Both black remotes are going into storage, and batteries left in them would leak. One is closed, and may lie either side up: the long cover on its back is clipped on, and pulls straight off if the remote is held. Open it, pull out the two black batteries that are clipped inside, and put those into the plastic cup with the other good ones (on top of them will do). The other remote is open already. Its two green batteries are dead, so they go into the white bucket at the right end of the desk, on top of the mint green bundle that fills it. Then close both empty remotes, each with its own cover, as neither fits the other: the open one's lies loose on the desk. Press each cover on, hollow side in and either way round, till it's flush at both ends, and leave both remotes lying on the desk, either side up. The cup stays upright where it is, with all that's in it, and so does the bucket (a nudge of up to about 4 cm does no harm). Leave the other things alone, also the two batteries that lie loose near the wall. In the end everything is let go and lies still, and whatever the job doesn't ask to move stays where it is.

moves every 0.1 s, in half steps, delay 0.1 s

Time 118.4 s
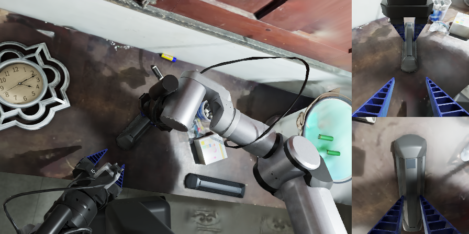C570 R550713272500600500574500433033e606627242 L524699244555557561574500433062e460641143

R500500500500500500514
hold
hold
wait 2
R500472500
R500446500
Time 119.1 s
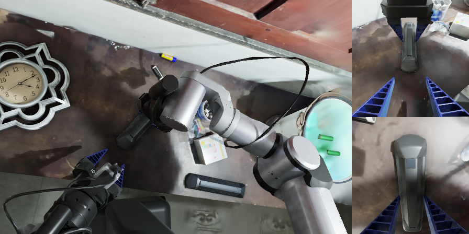C570 R550712271500600499574499433047e607626243 L524699244555557561574500433062e460641143

R498430504
R498430502
R498458502
R498486502
hold
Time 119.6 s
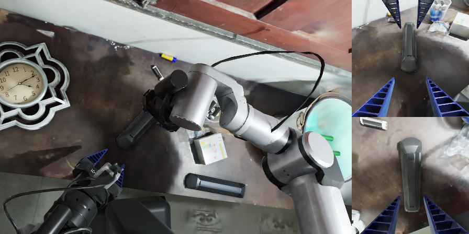C570 R550699272500600500574500433047e609622245 L524699244555557561574500433062e460641143

hold
hold
hold
hold
hold
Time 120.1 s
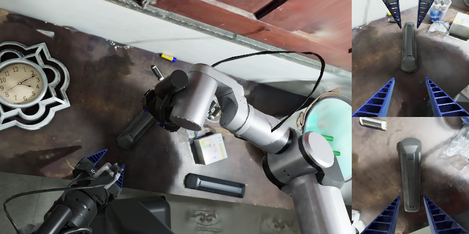C570 R550699272500600500574500433047e609622245 L524699244555557561574500433062e460641143

hold
hold
hold
hold
hold
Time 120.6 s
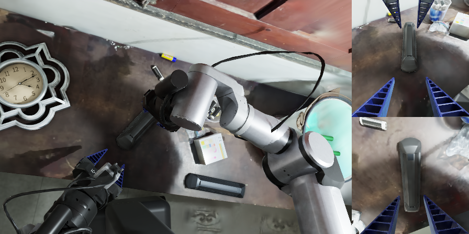C570 R550699272500600500574500433047e609622245 L524699244555557561574500433062e460641143

hold
hold
hold
hold
hold
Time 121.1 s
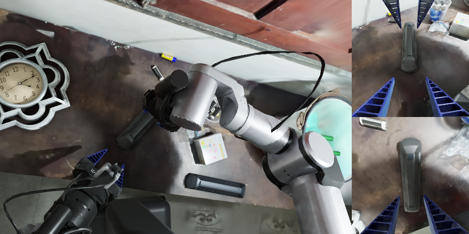C570 R550699272500600500574500433047e609622245 L524699244555557561574500433062e460641143

done
